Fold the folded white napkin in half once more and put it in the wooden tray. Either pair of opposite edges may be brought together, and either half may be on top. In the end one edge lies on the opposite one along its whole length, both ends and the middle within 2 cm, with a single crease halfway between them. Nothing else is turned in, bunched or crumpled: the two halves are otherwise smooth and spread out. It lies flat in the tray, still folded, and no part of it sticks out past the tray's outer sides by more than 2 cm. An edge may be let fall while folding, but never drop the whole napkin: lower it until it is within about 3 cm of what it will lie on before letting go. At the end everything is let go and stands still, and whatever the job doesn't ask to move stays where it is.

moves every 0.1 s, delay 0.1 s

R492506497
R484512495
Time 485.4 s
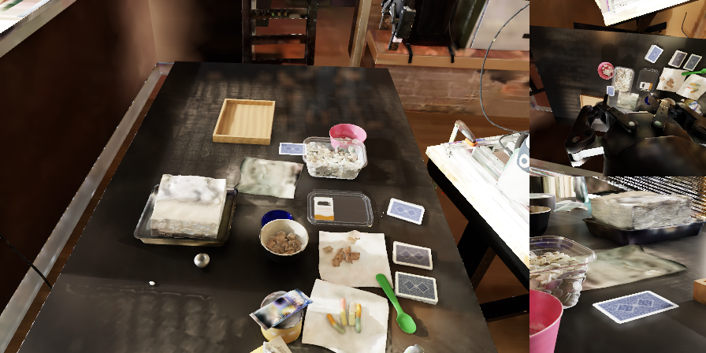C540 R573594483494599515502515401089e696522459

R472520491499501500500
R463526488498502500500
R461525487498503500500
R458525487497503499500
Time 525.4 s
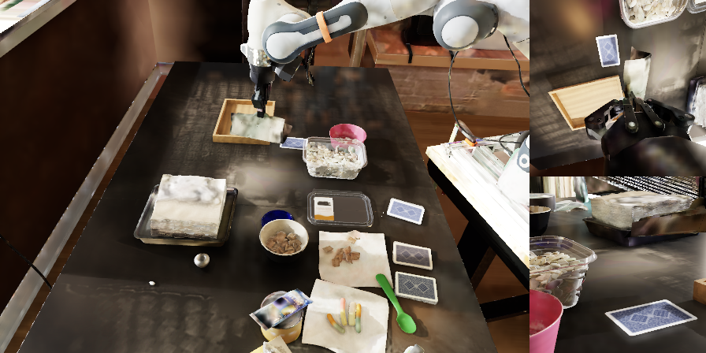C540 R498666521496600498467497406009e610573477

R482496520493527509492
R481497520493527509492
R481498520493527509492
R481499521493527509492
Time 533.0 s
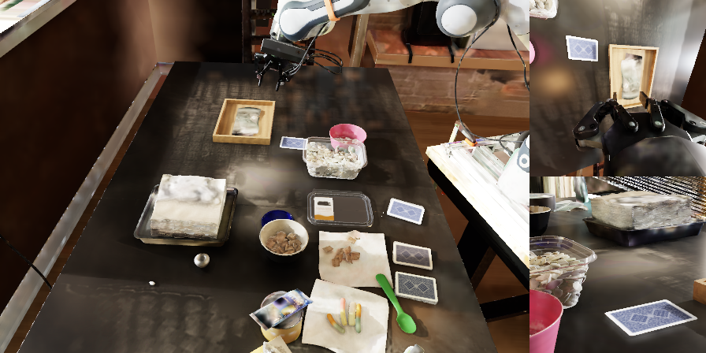C540 R505660553475597502404475508055e615567483

hold
hold
R498502500
R497502501
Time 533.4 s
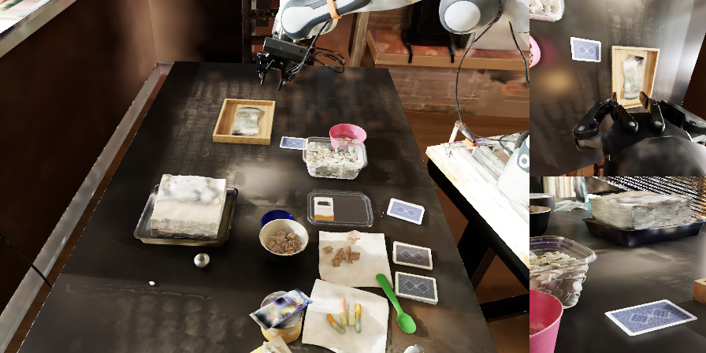C540 R506659552476597502403476508055e615565482

R496501501
R496501501
R496501501
R497501501
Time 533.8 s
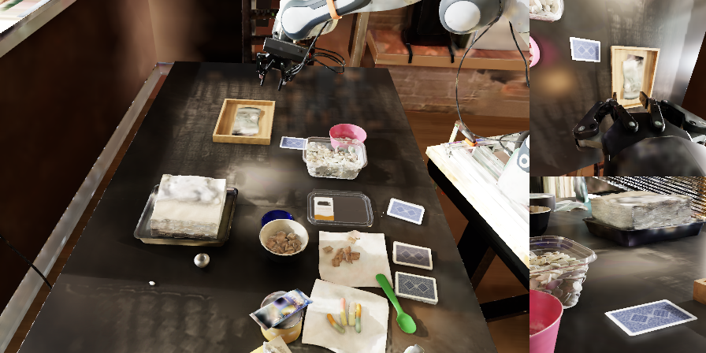C540 R506659552475597502403475508055e615565482

R498501501
R498502501
R498502501
R498502501
R498501501
R498501501
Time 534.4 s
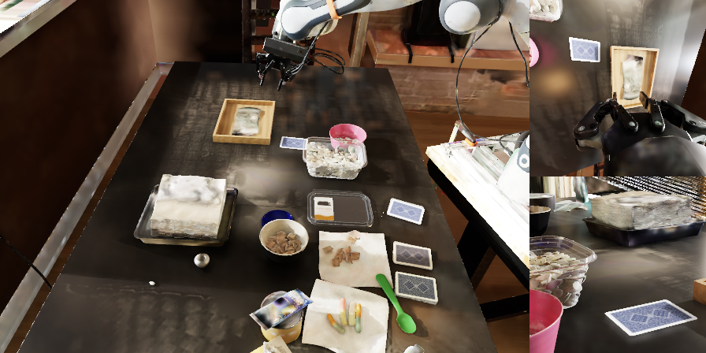C540 R506659552475597502404475508055e615565482

R498500501
R498500501
R498499501
R498499501
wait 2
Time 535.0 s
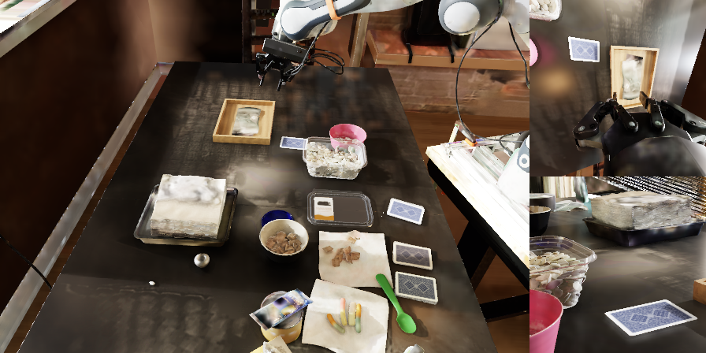C540 R505659552475597502404475508055e615565482

hold
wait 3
R509505495500501498500
R517510489499501497500
R527518482499501493491
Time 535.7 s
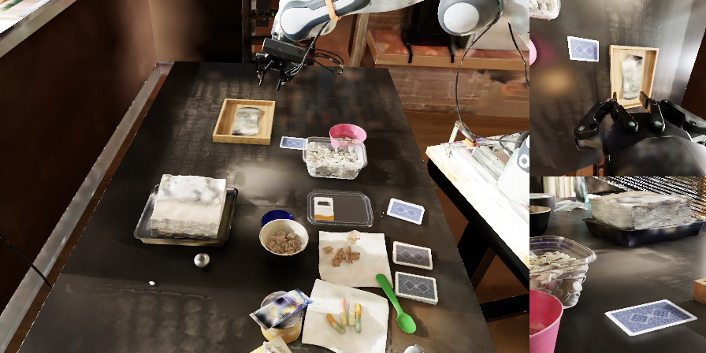C540 R505660552475597502404475508055e615565482

R535524475499501491491
R533519476500500491493
R536519474500501490494
R538520474500501488494
